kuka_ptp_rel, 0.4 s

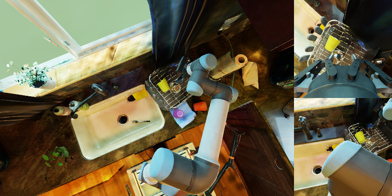R joints -225 -62 70 -98 -76 -87, 622 -348 209, 16 18 -97, 67 -74 -2, 63. Camera 462 -41 1032, 13 -5 -99, -40 -92 0

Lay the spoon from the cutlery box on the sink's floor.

PTP_REL {A1 -3.30, A2 12.64, A3 -21.98, A4 9.65, A5 5.09, A6 1.18}
GRIP(63.4)
